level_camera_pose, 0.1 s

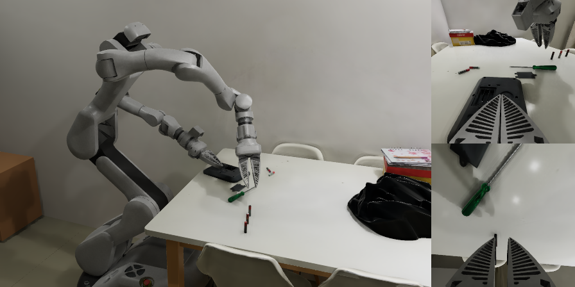R 142 749 1588, 9 79 -60, 100 -7 6, 24. L 19 801 1895, 75 43 -50, -56 0 -83, 0. Camera 838, 0 34 94, 100 0 0
R535687647509579440600493506024 L505700724575543450444500417000

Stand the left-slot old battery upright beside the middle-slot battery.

R538688653508585448600490499025 L504702725575544451445500416000
